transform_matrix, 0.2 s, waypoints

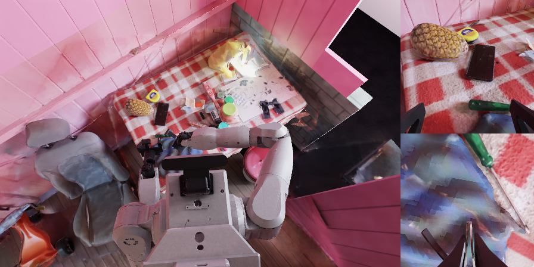R 433 107 80, 21 26 -94, 82 -57 3, 9. L 445 264 139, 93 5 -35, 5 -100 -1, 88. Camera 4 -17 1365, 35 0 -94, -5 -100 -2
right matrix: 0.528 0.822 0.215 0.433 0.778 -0.569 0.265 0.107 0.340 0.027 -0.940 0.080; gripper: 0.009
left matrix: 0.353 0.048 0.934 0.445 0.011 -0.999 0.047 0.264 0.935 -0.007 -0.353 0.139; gripper: 0.088

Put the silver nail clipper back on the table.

right matrix: 0.610 0.750 0.257 0.478 0.714 -0.660 0.232 0.063 0.344 0.042 -0.938 0.096; gripper: 0.004
